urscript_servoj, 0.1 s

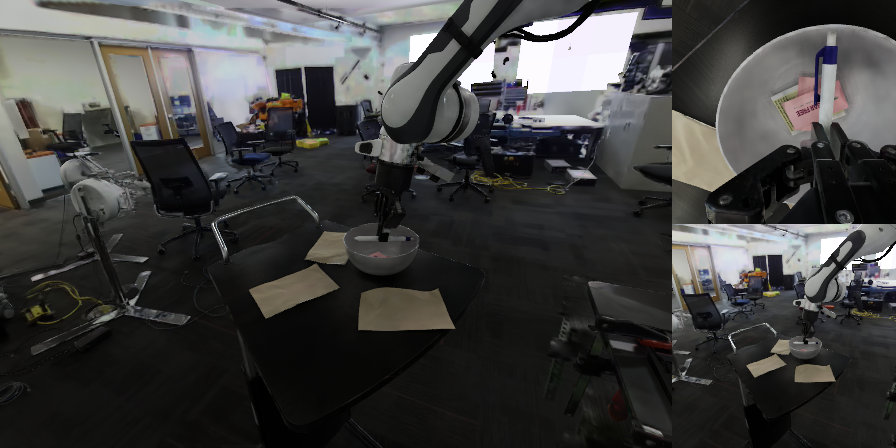R joints -17 28 1 -114 14 147 -66, 613 -158 75, 13 11 -99, -61 80 1, 9. Camera 417 452 401, 41 -81 -42, -90 -44 -5
servoj([-0.2971, 0.4885, 0.0130, -1.9924, 0.2517, 2.5701, -1.1584])
rq_move(228)

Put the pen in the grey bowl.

servoj([-0.3322, 0.5364, 0.0522, -2.0058, 0.3051, 2.6521, -1.2207])
rq_move(255)
